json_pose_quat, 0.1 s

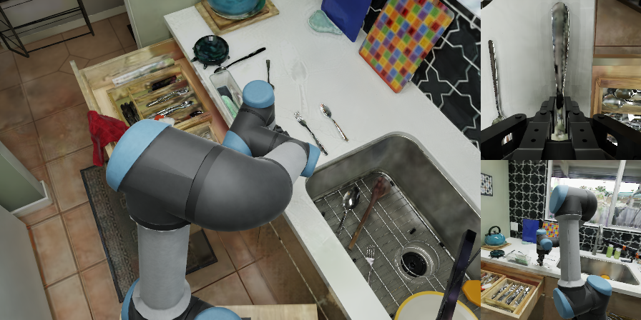R 538 -125 44, 6 -11 -99, -43 89 -12, 9. Camera -91 -41 1058, 51 -1 -86, -2 -100 0
{"arm": {"position": [0.538, -0.125, 0.044], "rotation": [0.015, -0.223, 0.973, -0.059], "gripper": 0.009}}

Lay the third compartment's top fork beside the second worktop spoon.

{"arm": {"position": [0.538, -0.125, 0.038], "gripper": 0.000}}
